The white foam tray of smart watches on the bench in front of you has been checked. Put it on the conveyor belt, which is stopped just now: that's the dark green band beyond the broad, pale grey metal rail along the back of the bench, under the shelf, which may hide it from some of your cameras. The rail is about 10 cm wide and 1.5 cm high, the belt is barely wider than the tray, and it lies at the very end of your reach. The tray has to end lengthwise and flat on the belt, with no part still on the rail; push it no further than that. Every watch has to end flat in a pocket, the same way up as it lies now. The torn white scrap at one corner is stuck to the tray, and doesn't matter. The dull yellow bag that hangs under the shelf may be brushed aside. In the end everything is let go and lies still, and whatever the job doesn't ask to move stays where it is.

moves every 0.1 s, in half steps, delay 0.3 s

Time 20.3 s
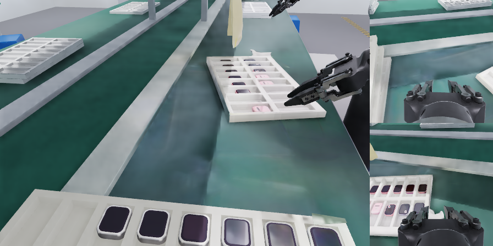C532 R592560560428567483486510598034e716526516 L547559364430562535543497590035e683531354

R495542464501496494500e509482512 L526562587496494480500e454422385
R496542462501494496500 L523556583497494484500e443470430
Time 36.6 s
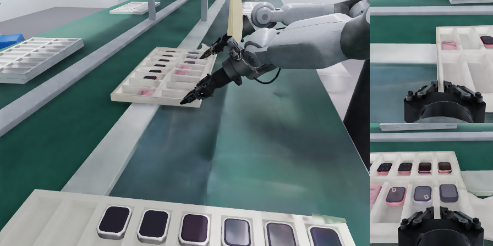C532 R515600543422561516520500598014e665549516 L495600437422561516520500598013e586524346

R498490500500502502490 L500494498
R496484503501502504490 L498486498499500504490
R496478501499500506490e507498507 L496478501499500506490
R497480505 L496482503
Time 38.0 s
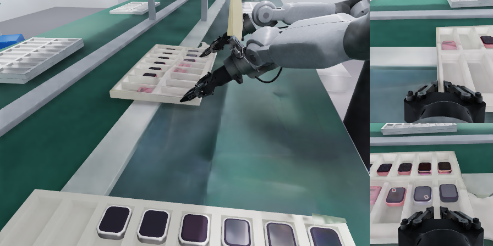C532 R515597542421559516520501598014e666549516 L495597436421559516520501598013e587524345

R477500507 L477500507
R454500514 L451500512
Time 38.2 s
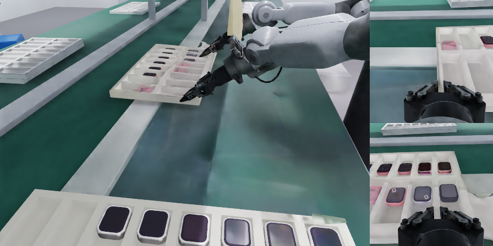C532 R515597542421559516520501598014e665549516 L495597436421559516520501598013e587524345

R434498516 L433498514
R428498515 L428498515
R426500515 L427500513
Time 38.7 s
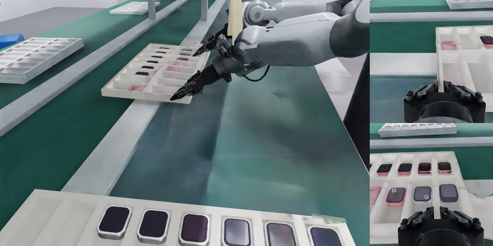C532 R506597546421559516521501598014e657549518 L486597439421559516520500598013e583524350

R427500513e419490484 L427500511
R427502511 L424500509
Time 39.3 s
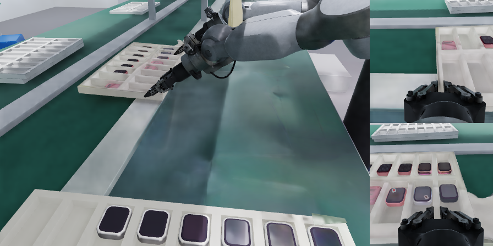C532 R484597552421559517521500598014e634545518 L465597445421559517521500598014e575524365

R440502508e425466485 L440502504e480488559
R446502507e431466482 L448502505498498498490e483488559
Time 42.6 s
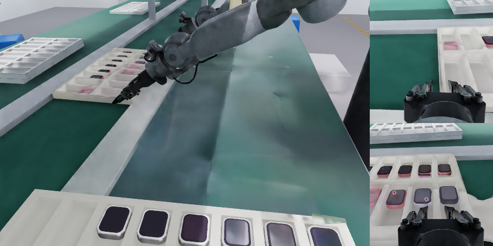C532 R460603557421560517521501598037e603529515 L440604450422560516521501598036e566517397

R502496500 L500494502
R500490500 L500488502
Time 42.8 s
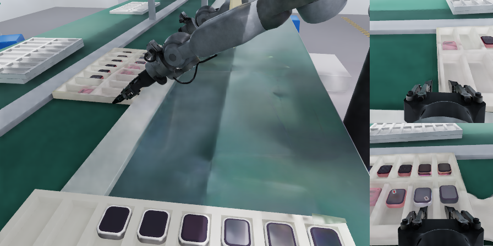C532 R460604557422560517521501598037e603529515 L440604450422560516521501598037e566517396

R498476500 L500476502
R500468502 L500470502
R508458500 L509460502
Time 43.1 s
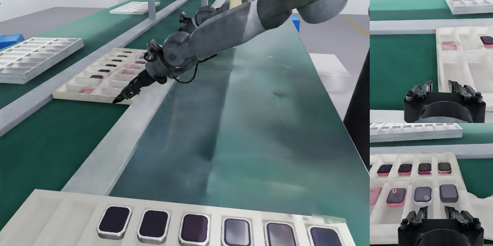C532 R461603557422560516521501598037e603529515 L440603450422560516521501598037e566517396

R518454500 L516452501
R531448502 L529446502
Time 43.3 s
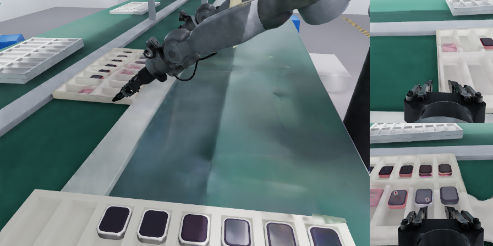C532 R461601556422561516521501598037e604530515 L441601450422561516521501598037e566517393

R541444500 L540442504
R527466503 L529462510
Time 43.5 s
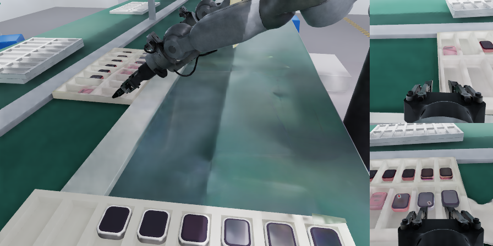C532 R461597555422561516521501598037e607532514 L442597449422561515521502598037e566517388

R509488504 L511484512
R503500505 L501496506
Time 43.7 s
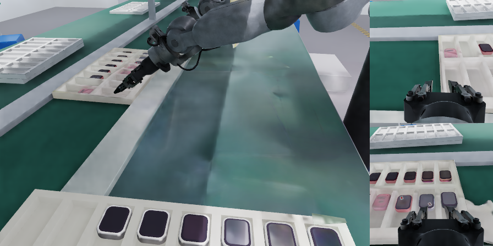C532 R465592555422561516521501598037e611535514 L445592447422561515520502598037e567518381

R501498506
R501498506
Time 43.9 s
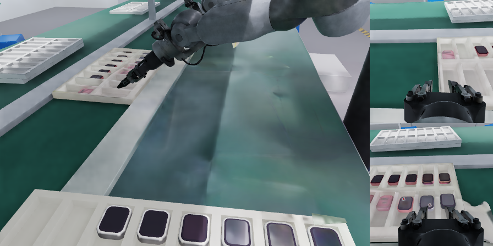C532 R467589554422560516521501598037e614537514 L447589448422560516521501598037e567519377

R501498506
hold
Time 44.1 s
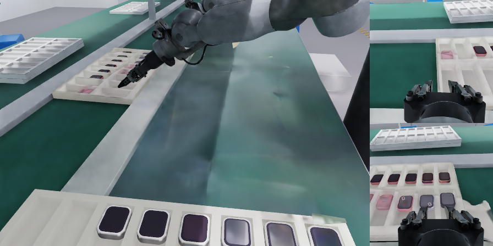C532 R467589554422560516521501598037e614537514 L447589449422560517522501598037e568519377

hold
hold
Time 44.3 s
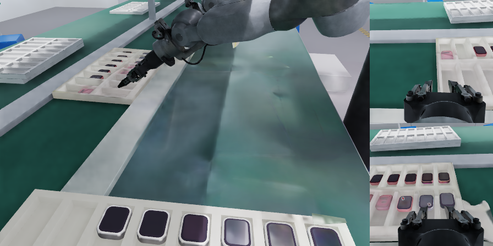C532 R467589555422560516521501598037e614537514 L447589449422560517521501598037e568519377

hold
hold
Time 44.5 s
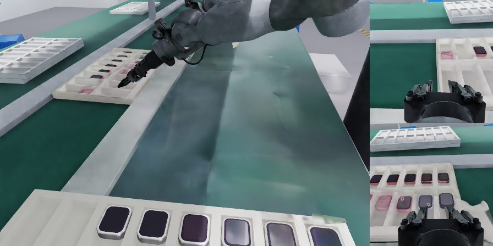C532 R467589555422560516521501598037e614537514 L447589449422560517521501598037e568519377

hold
hold
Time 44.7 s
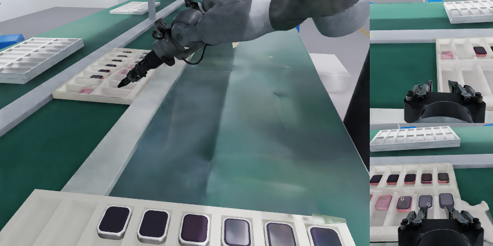C532 R467589555422560516521501598037e614537514 L447589449422560517521501598037e568519377

hold
hold
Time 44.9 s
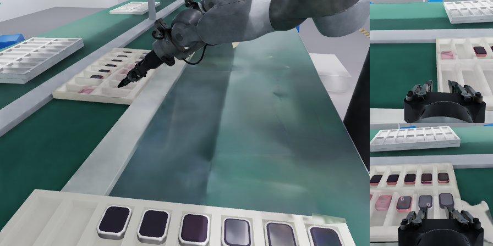C532 R467589555422560516521501598037e614537514 L447589449422560517521501598037e568519377

hold
hold
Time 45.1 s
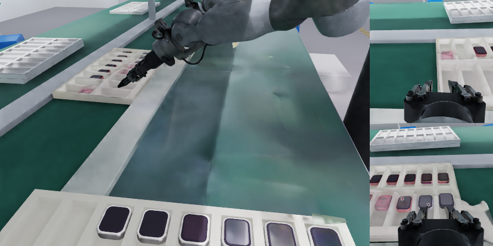C532 R467589555422560516521501598037e614537514 L447589449422560517521501598037e568519377

hold
hold
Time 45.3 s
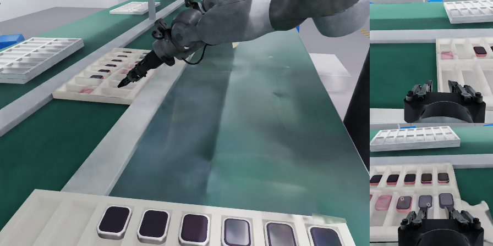C532 R467589555422560516521501598037e614537514 L447589449422560517521501598037e568519377

hold
hold
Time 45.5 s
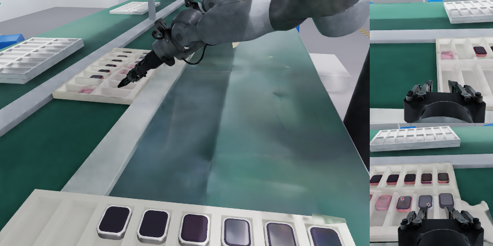C532 R467589555422560516521501598037e614537514 L447589449422560517521501598037e568519377

done
